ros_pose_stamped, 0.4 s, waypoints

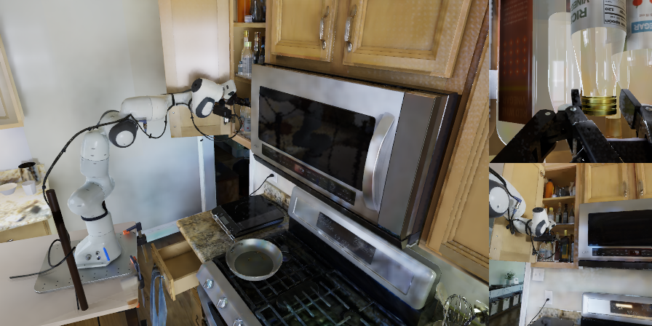R 796 176 682, 85 34 -40, -37 93 1, 44. Camera 237 -1375 1078, 30 86 -41, 94 -33 0
pose: {position: {x: 0.7956, y: 0.1756, z: 0.6821}, orientation: {x: -0.155, y: 0.824, z: 0.104, w: 0.536}}
gripper: {position: 0.0444}

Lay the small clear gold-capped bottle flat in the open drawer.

pose: {position: {x: 0.8025, y: 0.1780, z: 0.6788}, orientation: {x: -0.150, y: 0.824, z: 0.100, w: 0.538}}
gripper: {position: 0.0442}
